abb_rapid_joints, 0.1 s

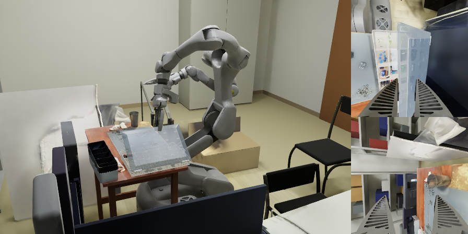R joints -128 17 10 -168 96 -20 -56, 431 -244 241, 93 1 -38, -38 -3 -93, 119. L joints -46 32 141 -109 6 -22 -66, 510 247 171, 23 35 -91, -8 94 34, 42. Camera 949 1755 809, -32 -88 -34, -94 34 0
T_ROB_R: MoveAbsJ [-127.6,16.8,10.2,-167.7,95.8,-20.0,-55.9], vmax, fine, tool0;
T_ROB_R: g_MoveTo 119.1;
T_ROB_L: MoveAbsJ [-46.2,31.8,141.2,-109.0,6.0,-21.8,-66.5], vmax, fine, tool0;
T_ROB_L: g_MoveTo 41.7;

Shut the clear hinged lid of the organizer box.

T_ROB_L: MoveAbsJ [-39.1,17.2,140.6,-105.7,2.5,-13.0,-70.2], vmax, fine, tool0;
T_ROB_L: g_MoveTo 46.1;
